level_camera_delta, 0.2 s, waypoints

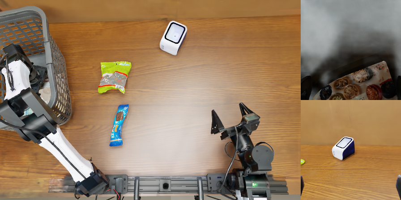R 240 718 210, -28 3 96, 96 10 27, 102. L -513 861 368, -24 97 7, 16 -4 99, 89. Camera 904, -3 95 33, 100 3 0

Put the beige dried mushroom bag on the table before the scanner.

R500500500 L502501500500500500499
